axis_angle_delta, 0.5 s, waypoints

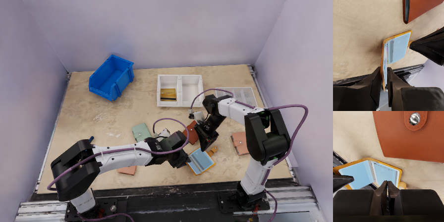R 227 -171 39, -26 41 -87, 46 -75 -49, 0. L 165 -89 59, 26 -44 -86, 44 -73 51, 10. Camera -90 3 864, 54 -2 -84, -5 -100 -1

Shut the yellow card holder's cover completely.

right position: -0.9 0.6 -1.0; rotation: 0.41 0.80 -0.44 2.0
left position: -1.0 1.8 -0.1; rotation: 0.85 0.51 0.11 4.7; gripper: 0.0
